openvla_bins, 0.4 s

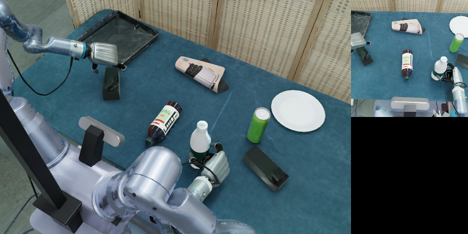R 84 112 1129, -51 -69 52, 86 -41 31, 63, tips -36 89 120, -48 141 134, -49 80 93, -60 80 76, -71 82 58. L -260 -184 1344, 0 60 80, 100 -7 5, 89, tips 21 69 140, 34 148 151, 41 67 105, 50 71 82, 65 73 70. Camera 1060, 0 -60 -80

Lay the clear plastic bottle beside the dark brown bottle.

127 115 112 128 128 128 104 128 128 128 128 128 128 128 128 128 128 128 128 128 128 128 127 127 129 128 127 128 246 128 128 128 128 128 128 128 128 128 128 128 128 128 128 128
